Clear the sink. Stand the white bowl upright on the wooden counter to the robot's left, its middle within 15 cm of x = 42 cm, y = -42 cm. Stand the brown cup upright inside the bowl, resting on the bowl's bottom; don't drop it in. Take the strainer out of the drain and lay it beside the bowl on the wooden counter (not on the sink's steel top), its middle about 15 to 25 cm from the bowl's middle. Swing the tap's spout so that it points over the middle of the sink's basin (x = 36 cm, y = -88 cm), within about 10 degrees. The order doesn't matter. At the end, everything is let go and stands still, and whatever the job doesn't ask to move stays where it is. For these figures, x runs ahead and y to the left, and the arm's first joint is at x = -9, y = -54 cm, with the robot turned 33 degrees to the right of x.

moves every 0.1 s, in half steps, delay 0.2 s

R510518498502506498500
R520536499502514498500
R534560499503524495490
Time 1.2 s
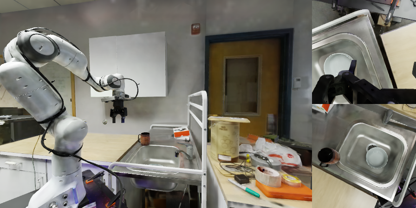C501 R436543465503598483415512552087e381454372

R548578498505530493490
R554588497505534493492
R556590497505536491493
R558590497504536489492
R559588499502536489494
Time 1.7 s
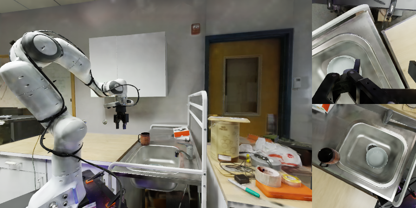C501 R440553465503599484422512561077e382453375

R549568500500528490500
R549566504500528490493
R552568510502530488493
R558578511502534488494
R548562508500526490500
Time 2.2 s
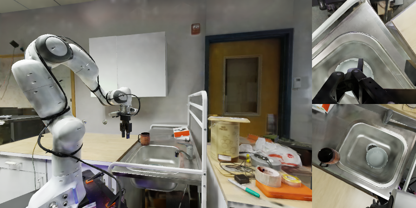C501 R449569465503599486438513577065e388450384

R549564512499526492493
R554566520500530490493
R561572527500534488495
R551556524501526492500
R554556532499526492494
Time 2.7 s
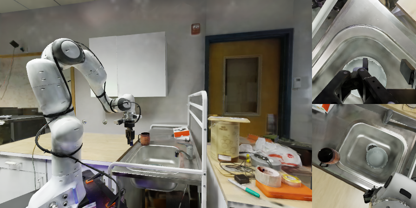C501 R457581466506599486453515587055e396449394

R559558541499530492494
R566564548500534490493
R553552542501526492500
R556556546499524494494
R561556549499526494494
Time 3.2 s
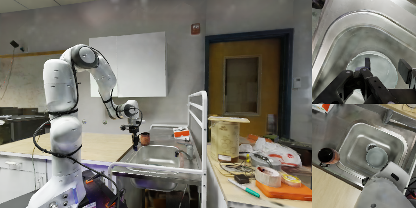C501 R465591470508598485470517594049e408451404

R570560558501528492495
R561552549501524494500
R565556550499522494500
R567556554499520494500
R575558561499520492500
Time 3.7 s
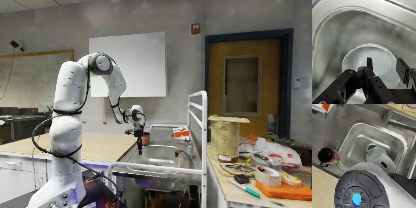C501 R474600476509598483485518597043e422456414

R563550555499516494500
R562548555499512494495
R557544554499510496495
R557538550499508494500
R552534544497506494500
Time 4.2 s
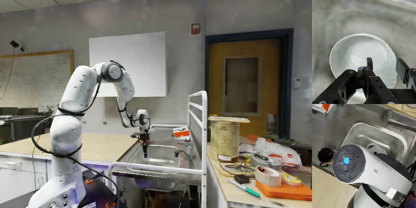C501 R483609484509598482495518598041e433463422

R546528537497504494500
R537520528495504497500
R532514523495504497500
R529510518495502497500
R527508514495502495500
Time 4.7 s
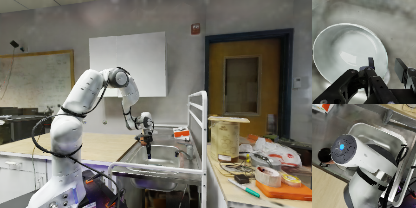C501 R489615491509598483497517599039e439469428

R526506512495502495500
R524506512493502495500
R526506512493502497500
R524506510493502497500
R519504505493502497500
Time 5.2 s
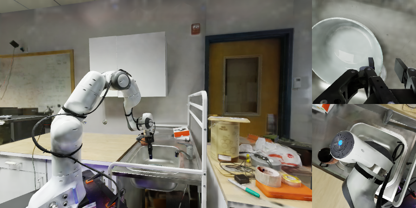C501 R492617494509598484498516599039e441472430

R516500501493502497500
R512498500493502497500
R512496498495500497500
R512496498495500497500
R510496498
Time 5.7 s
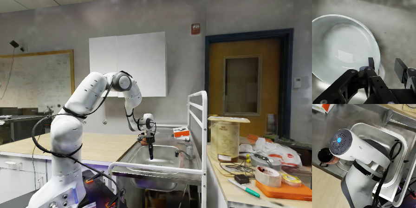C501 R493618495509598483498517599039e442474431

R508498499
hold
hold
hold
hold
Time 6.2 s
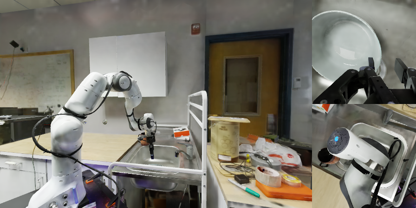C501 R494617495510598481499519598039e442474432

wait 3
R504514499
R512528498
R516544497
R518554499
R517556503
R513542508
R510536511
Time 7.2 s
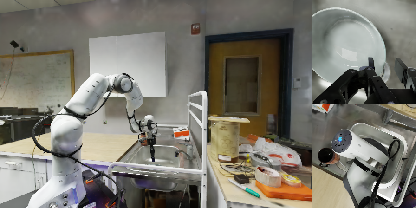C501 R496621493510597479499521598039e444476433

R508528511
R506524509
R506524509
R505524507
R506522509
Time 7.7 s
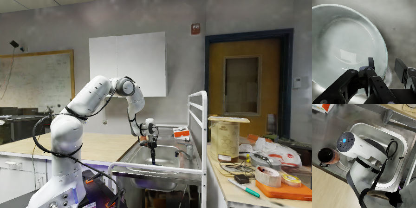C501 R497628492510597479499521598039e446481435

R506522509
R506518509
R504514510
R504510510506500497491
R502506510506500497491
